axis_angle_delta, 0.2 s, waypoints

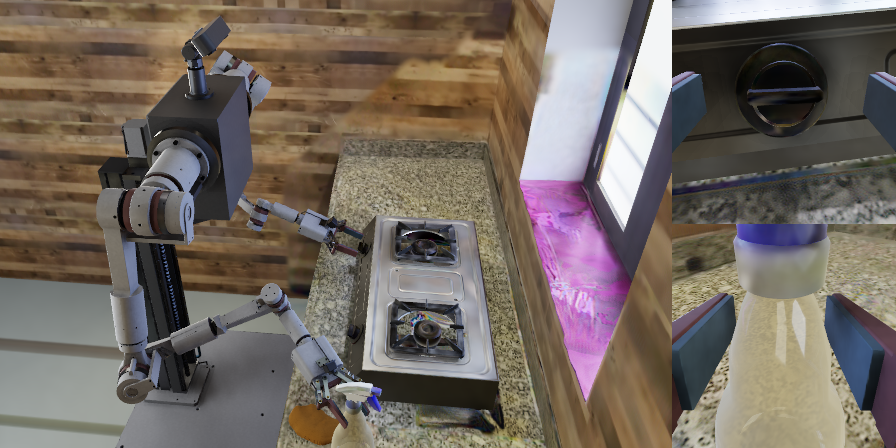R 431 -517 144, 63 -74 -24, -76 -65 0, 47. L 393 126 114, 93 -10 -35, -12 -99 -5, 77. Camera 479 -1310 1176, -9 82 -56, 99 11 0

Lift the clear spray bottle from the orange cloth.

right rotation: 0.02 0.00 -1.00 0.3; gripper: 0.0
left gripper: 7.8
